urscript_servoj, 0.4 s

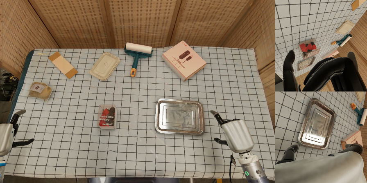R joints 12 -68 1 -93 -94 84 -16, 354 -321 190, 42 38 -82, 82 23 53, 106, tips -3 66 143, -4 161 140, -23 81 103, -33 82 79, -50 83 72. L joints -3 -68 -5 -93 82 87 10, 326 431 193, 53 -52 -67, 84 23 49, 103, tips 23 64 141, 30 156 143, 35 78 87, 45 82 71, 57 84 57. Camera 223 -8 857, 37 0 -93, 3 -100 1
servoj([0.2099, -1.1841, 0.0165, -1.6190, -1.6451, 1.4728, -0.2839]) # right
rq_move(0) # right
set_thumb([-0.003, 0.066, 0.143]) # right
set_index([-0.004, 0.161, 0.140]) # right
set_middle([-0.023, 0.081, 0.103]) # right
set_ring([-0.033, 0.082, 0.079]) # right
set_little([-0.050, 0.083, 0.072]) # right
servoj([-0.0588, -1.1847, -0.0890, -1.6226, 1.4318, 1.5246, 0.1771]) # left
rq_move(0) # left
set_thumb([0.023, 0.064, 0.141]) # left
set_index([0.030, 0.156, 0.143]) # left
set_middle([0.035, 0.078, 0.087]) # left
set_ring([0.045, 0.082, 0.071]) # left
set_little([0.057, 0.084, 0.057]) # left

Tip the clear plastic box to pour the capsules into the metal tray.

servoj([0.3365, -1.1911, 0.0057, -1.6640, -1.6881, 1.3677, -0.3988]) # right
